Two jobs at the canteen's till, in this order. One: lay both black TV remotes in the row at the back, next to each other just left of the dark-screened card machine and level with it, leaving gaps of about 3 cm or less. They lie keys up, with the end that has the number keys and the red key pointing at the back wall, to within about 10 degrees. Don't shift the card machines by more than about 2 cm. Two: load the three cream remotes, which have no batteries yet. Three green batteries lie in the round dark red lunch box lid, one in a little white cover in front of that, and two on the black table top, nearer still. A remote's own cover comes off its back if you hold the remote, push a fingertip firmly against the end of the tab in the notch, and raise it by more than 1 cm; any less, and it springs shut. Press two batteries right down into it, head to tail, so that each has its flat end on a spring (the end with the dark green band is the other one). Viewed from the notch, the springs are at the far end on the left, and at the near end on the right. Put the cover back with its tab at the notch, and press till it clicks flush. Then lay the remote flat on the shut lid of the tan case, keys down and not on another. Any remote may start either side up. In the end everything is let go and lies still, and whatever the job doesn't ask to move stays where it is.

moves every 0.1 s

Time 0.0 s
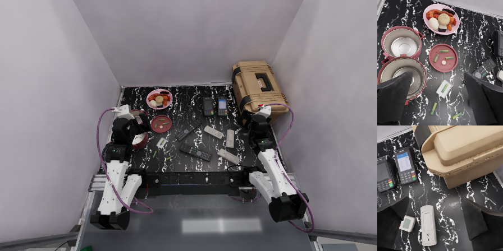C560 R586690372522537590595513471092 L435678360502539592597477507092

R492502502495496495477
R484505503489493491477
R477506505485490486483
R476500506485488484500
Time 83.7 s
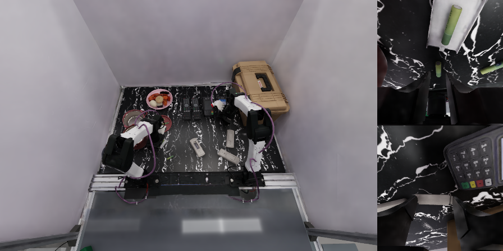C560 R566732395481598510545500589061 L447734340499600493596499471028

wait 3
L500503500
L500507500
L500509500
L501510502
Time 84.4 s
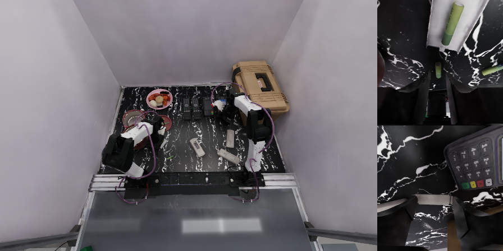C560 R566732395481598510545500589061 L446735339499600493596499471028

L501510503
L501510503
L501511502
L501510502
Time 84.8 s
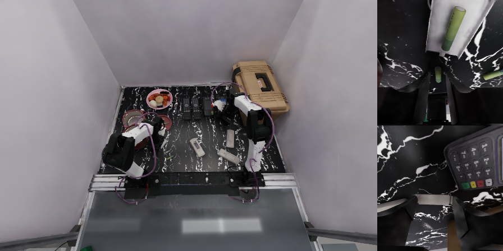C560 R566732395481598510545500589061 L446737339499600493596499471028

L501507502
L501504503
L501503503
L501502502
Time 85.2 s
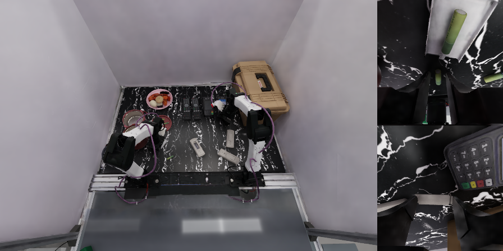C560 R566732395481598510545500589061 L446739340499600493596499471028

L501502502500500500472
L501502501500500500472
L500501501500500501482
L499501502500500501492
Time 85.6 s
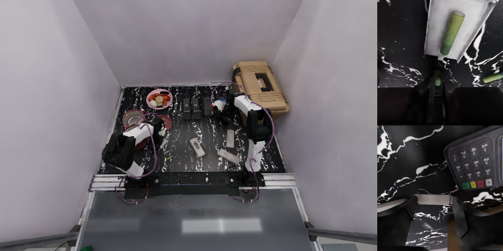C560 R566732395481598510545500589061 L447739340500600493596498471009

L498501502500500501492
L498501502500499501492
L499501502
L499501501
L499501502
L499501501
L499501502
L499501502
L499501502
L499501501
L499492502
L499483502
L499475502
L500467503
L510456506503494504492
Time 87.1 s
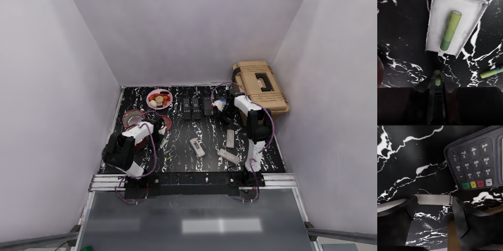C560 R566732395481598510545500589061 L447735341500600493596498472009

L520447507504487506492
L531450508505483508492
L535458505505481508492
L528471500502481509492
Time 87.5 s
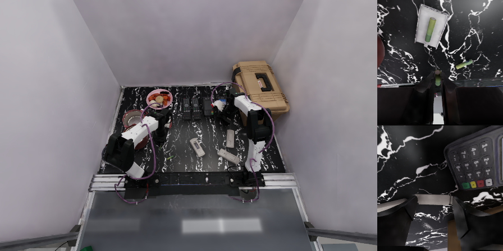C560 R566732395481598510545500589061 L459722345497600500598503482009

L529481500501480510492
L531484503503479510492
L531485505504481509492
L534487505506480508492
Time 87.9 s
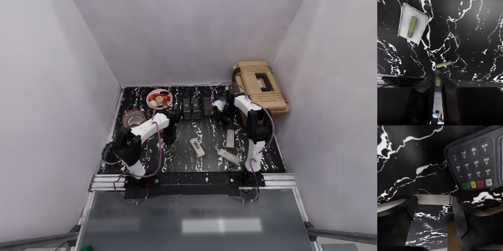C560 R566732395481598510545500589061 L469720346491600500599509496009

L534489506507480508492
L531491506507481508491
L534493506507481508491
L533494507508480508491
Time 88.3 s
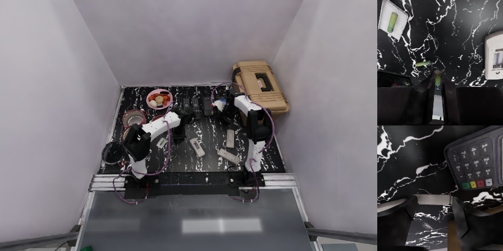C560 R566732395481598510545500589061 L482720348486599503598514512009

L531494507508481508491
L532497507508482508491
L532498507509482508491
L528498507509483508491
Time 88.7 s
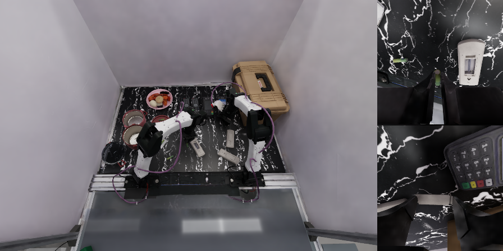C560 R566732395481598510545500589061 L497722351480598507594517530009

L526499505509483508491
L521498504508485507491
L517497505507486507491
L512496504507488507491
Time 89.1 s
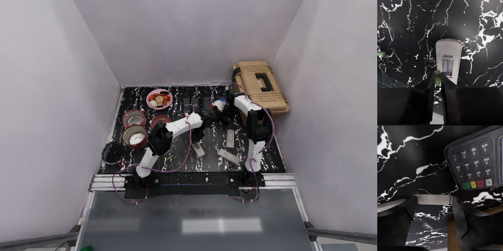C560 R566732395481598510545500589061 L508725352476597510589518543009

L507495503506491507491
L500496502504494506491
L495497501503497505491
L491499501502498505491
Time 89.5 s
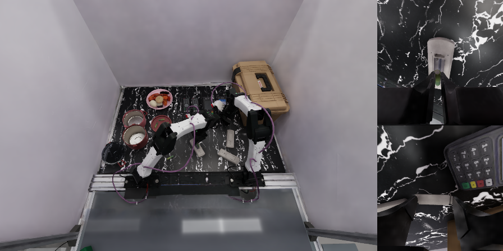C560 R566732395481598510545500589061 L511727352473596510586518548009

L491500501502499504491
L491503501502500504491
L491506501502500504491
L493504502503500504491
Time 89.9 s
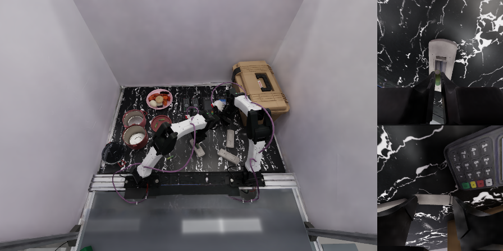C560 R566732395481598510545500589061 L510728352472596510585520549009

L494500503503500503491
L494497503503500503491
L494497502502501503491
L493497502502501503491
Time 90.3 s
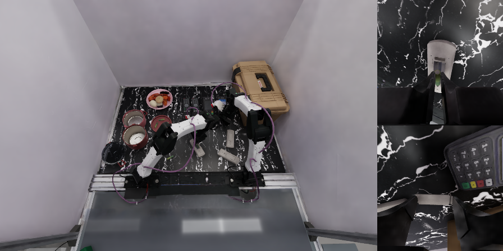C560 R566732395481598510545500589061 L510729352472596510585519550009

L493497502502501503491
L493497501502501503491
L495496501
L496496500
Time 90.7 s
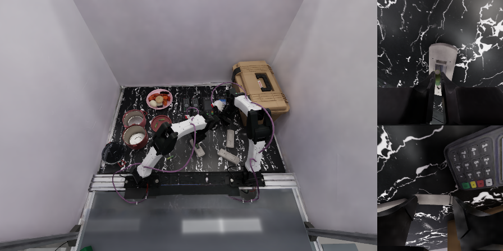C560 R566732395481598510545500589061 L509730353470595512584520550009

L498496499
L498496499
L498496498
L499496498
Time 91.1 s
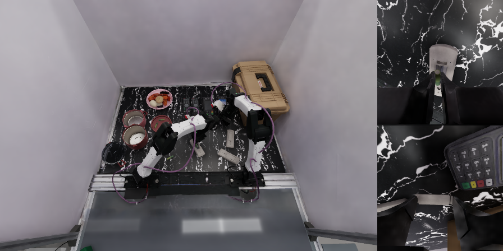C560 R566732395481598510545500589061 L509730353470594513584521550009

L499496498
L500496499
L500497499
L501497500
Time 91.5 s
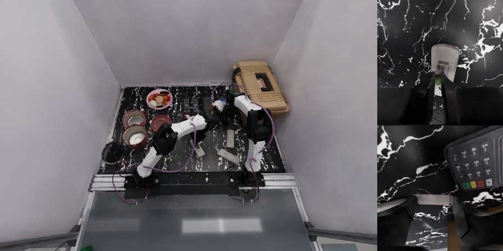C560 R566732395481598510545500589061 L508729352469594512584521549009

L501497500
L501497500
L501498500
hold
hold
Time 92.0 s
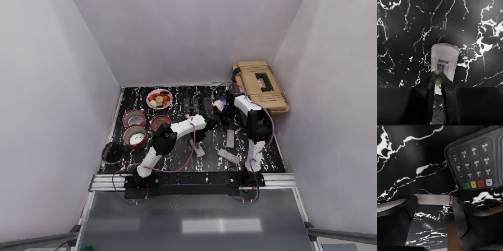C560 R566732395481598510545500589061 L509728353470594513584521550009

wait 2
L501502498
L500502497499499500491
L500502497
L500502498
L500502499
L500501499
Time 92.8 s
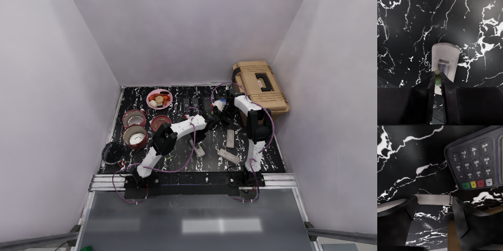C560 R566732395481598510545500589061 L508729352469594512584521549009

L501503499
L502505499
L502506499
L503508500
L502509500
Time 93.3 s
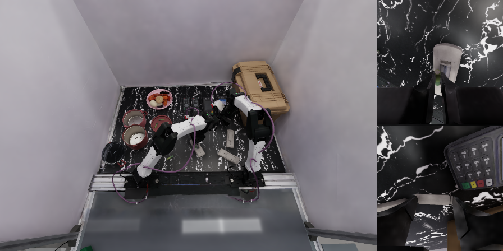C560 R566732395481598510545500589061 L508729352468594512584522549009

L502511500
L503510501
L505507502
L506507501
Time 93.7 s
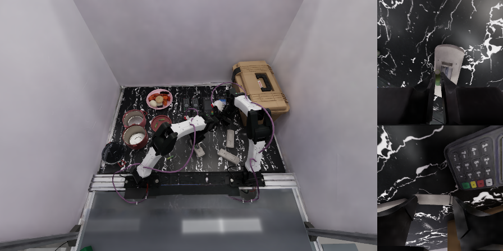C560 R566732395481598510545500589061 L507730351468594511584523549009

L506507499
L507508497
L507508496
L508508496
L507508498
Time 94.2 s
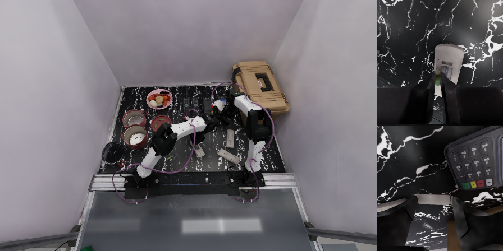C560 R566732395481598509545500589061 L507730350468594512584522549009

L507508499
L506508500
L506508500
L506508500
L506508500
L506507500
L505507500
L504507500
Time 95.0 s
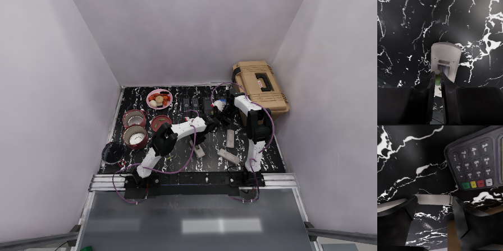C560 R566732395481598509545500589061 L509731350470595512584520550009

L501504500
L499503501
L498503501
L498503501
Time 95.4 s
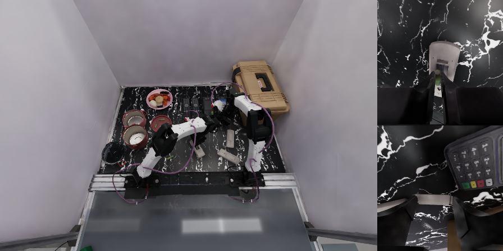C560 R566732395481598509545500589061 L509732350471595512584520550009

L498502501
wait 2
L499498500
L500498500
L500498500
L499498501
L499498501
L499498501
hold
